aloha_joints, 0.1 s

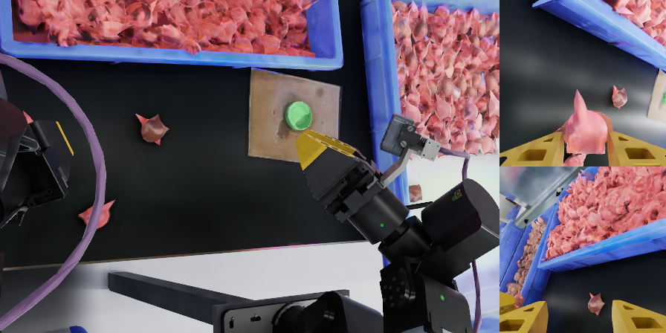R joints -24 37 13 -9 -58 20, 232 -181 154, 75 59 -30, 22 -65 -73, 37. L joints -15 55 27 -24 21 -46, 229 105 106, 46 -50 -73, 23 -73 64, 23. Camera 158 209 708, 7 -49 -87, -4 -87 49
[-0.267, 0.962, 0.472, -0.418, 0.370, -0.811, 0.25, -0.425, 0.650, 0.224, -0.166, -1.006, 0.353, 0.39]

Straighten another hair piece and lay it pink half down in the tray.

[-0.132, 0.974, 0.282, 0.172, 0.831, -1.112, 0.20, -0.169, 1.129, 0.277, 0.500, -1.282, 0.301, 0.40]
